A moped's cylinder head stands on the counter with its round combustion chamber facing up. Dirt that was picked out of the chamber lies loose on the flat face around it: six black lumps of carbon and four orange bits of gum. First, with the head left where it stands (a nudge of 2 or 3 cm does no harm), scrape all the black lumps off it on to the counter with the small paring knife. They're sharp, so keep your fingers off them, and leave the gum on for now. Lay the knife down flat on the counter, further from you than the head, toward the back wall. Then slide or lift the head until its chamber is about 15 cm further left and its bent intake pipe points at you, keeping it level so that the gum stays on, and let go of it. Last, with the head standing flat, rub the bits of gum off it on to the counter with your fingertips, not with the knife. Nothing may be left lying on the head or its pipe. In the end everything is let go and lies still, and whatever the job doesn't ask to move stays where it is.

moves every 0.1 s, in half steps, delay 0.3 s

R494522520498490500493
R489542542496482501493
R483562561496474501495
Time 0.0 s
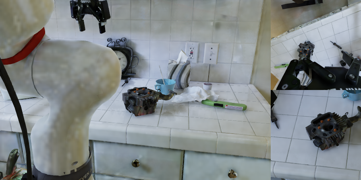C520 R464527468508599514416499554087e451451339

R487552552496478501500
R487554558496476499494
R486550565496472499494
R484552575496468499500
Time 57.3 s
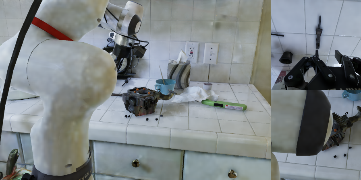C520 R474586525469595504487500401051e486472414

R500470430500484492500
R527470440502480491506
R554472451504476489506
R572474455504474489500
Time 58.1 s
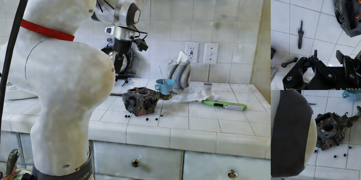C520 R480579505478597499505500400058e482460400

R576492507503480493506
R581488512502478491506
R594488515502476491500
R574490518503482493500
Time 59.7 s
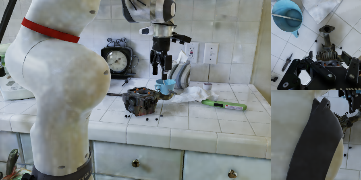C520 R527577499496600497538499407082e490462398

R549512534505488497500
R543512533505490497500
R539512534505490497500
R536510533507492496500
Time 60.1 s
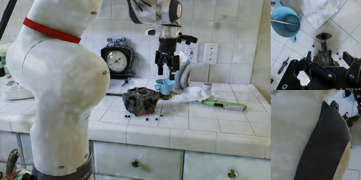C520 R533578498497600497542498409088e493463399

R536510533507492496500
R538510530505492497500
R534510531506492499500
R528510533506494499500
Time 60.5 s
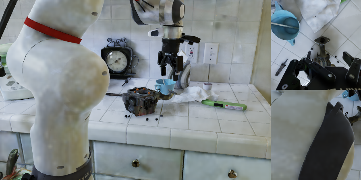C520 R536578498499600497545498411088e494464399

R522510532506496499500
R518510533506496499500
R518508533506496499500
R517508531506496499500
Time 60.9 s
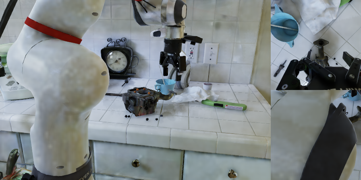C520 R539579498499600497546498411088e495465399

R514508527
R510508518
R505504511
R501500506
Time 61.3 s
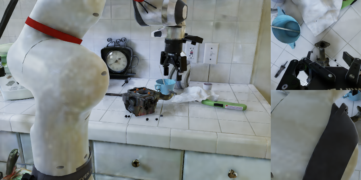C520 R540579500500600499547500412088e495465400

hold
R498496498
R497496497
R499498494
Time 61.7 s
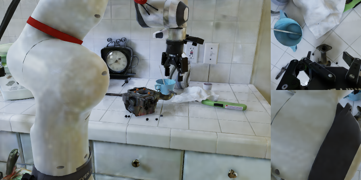C520 R541580503500600500548500412088e497467401

R499498494
R499498494
R499498494
R499498494
R499498494
R497498495
R497498495
R497498495
R497498495
R497498495
R497498495
R497500495
R499500496
hold
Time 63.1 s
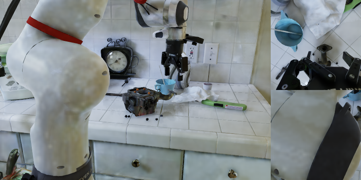C520 R541580503500600500548500412088e496467401

hold
hold
hold
R500530500
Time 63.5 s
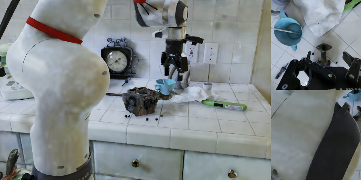C520 R541580502500600500548500412088e496467401

R500552500
R500558502
R502564510
R506562515
R504554519
R504546519
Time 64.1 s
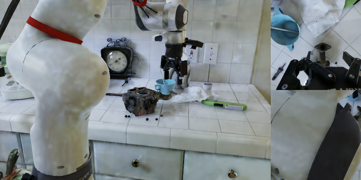C520 R540584500499600499548499412088e497467402

R504540519
R504528519503502497494
R504520519503502497494
R504514519
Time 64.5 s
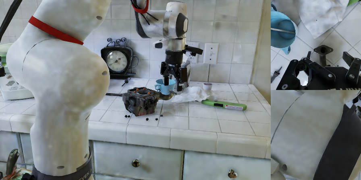C520 R540591500499600498548499413088e499469403

R504512519
R504512519
R504512516
R503510512
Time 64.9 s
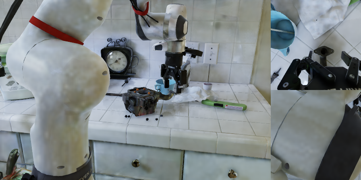C520 R540592500499600498548499412081e499470404

R502506510
R504500507
R503498505
R503496503500500500460
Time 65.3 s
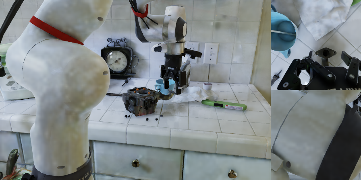C520 R540594501500600500548500412081e499471405

R500498500498500500460
R500500498498500500460
R499500496498500500460
R499500496498500502460
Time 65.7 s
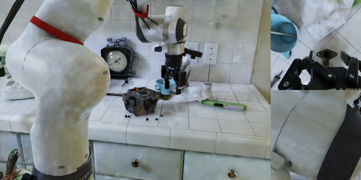C520 R541594503500600500548500412074e500471405

R499500496498500502460
R499500496498500502460
R499500496498500502460
R499500496
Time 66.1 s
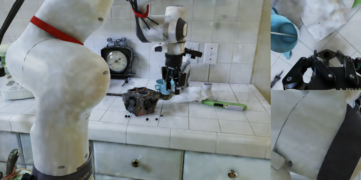C520 R541594503500600501548500412059e500472405

R499500496
R499500496
R497500497
R497490497
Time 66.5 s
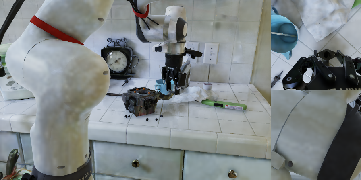C520 R541594503500600500548500412059e500472405

R497482497
R497474497
R498466498
R498468498
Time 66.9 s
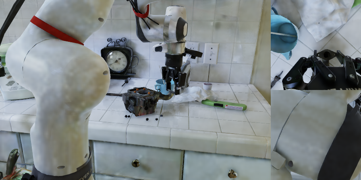C520 R541594503500600500547500412059e500472406

R498470498
R500472500
R500472500
R500474500
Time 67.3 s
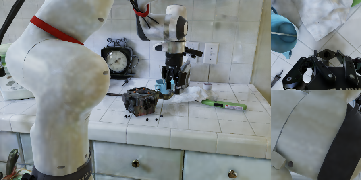C520 R541593502499600498547499412059e500472406

R500474500
R498474500
R498478500
R496486499
R495496497
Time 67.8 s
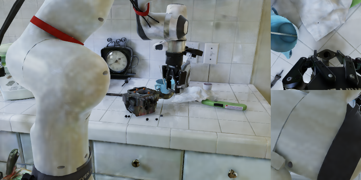C520 R541592502499600499547499412059e500471405

R495504497
R495506497
R495508497
R495508497
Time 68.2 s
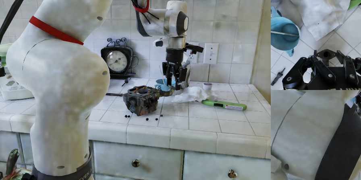C520 R541589503500600500547500412059e499470404

R495508497
R496508499
R496508499
R496508499
R498508500
R498504500
hold
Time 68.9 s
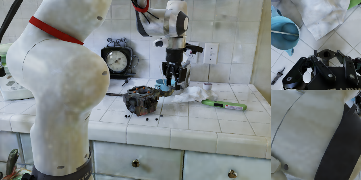C520 R541589502499600500548500412059e499470404

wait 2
R503500495500508498490
R503500487500516498490
R503500479500524498490
R504500472500530498490
R503496470500534498490
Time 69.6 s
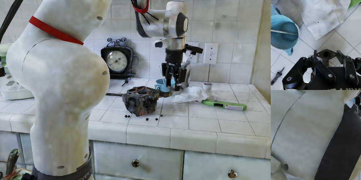C520 R541590502499600500547500412059e499470404

R504494472502536498490
R502492475502536498490
R503490477502536498490
R503488477502538498490
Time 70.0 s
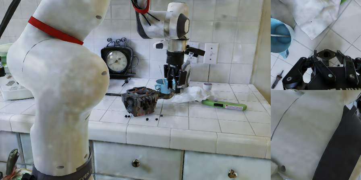C520 R541591497499600499538499407059e498468402

R501488477503540497490
R498486474503542497490
R498486472503544497490
R496484472503544495490
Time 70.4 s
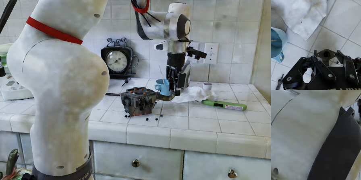C520 R541591492498600498524499403059e497466400

R496484472503544495490
R494482473503544495490
R492482475503544495490
R490482476503542495490
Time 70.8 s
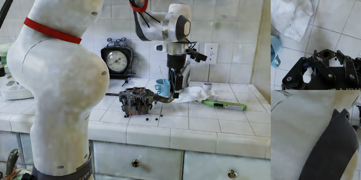C520 R540592487498600498506498400059e495464397

R487482478503540495490
R485482481503540495490
R483482481503540495490
R484482483503540495490
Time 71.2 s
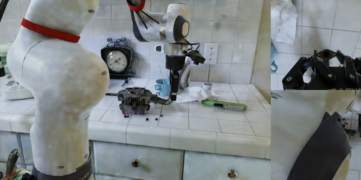C520 R538592480498600498488498401059e492461394

R484482483505538495490
R482480486505538495490
R481480488505538495490
R479480488503536495490
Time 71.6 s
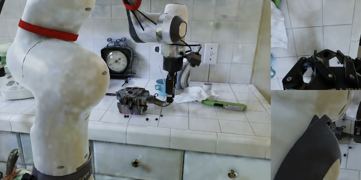C520 R535592475498600498472497404059e489458392

R477480491503536495490
R477480491503536495490
R478480493505536495490
R476480493505534495490
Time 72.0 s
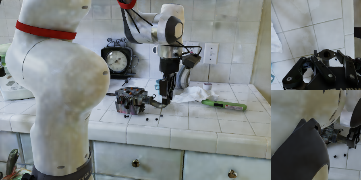C520 R531592470498600498458497409059e486456389

R476480495505534495490
R474480496505534495490
R475480498505534497490
R473480500505532497490
